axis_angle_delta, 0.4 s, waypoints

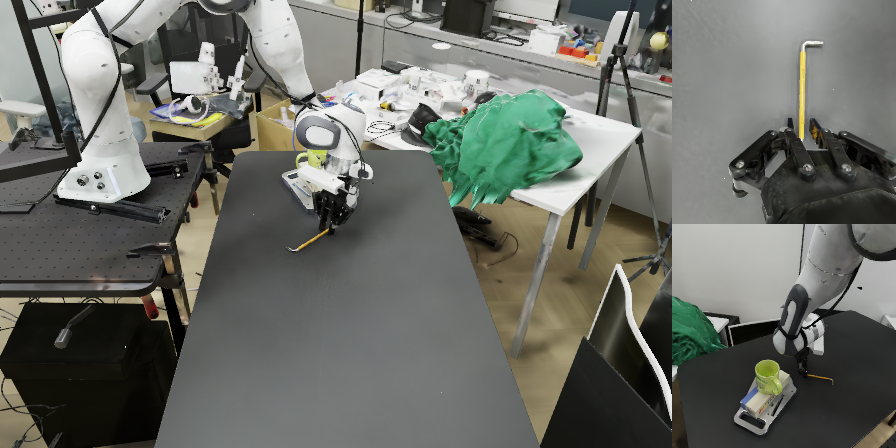R 530 -2 14, -21 -20 -96, -72 69 1, 29. Camera 517 -1199 876, 3 82 -58, 100 -3 0

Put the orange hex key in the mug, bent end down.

position: 0.3 0.3 -1.0; rotation: 0.63 -0.77 -0.05 1.8; gripper: 0.0
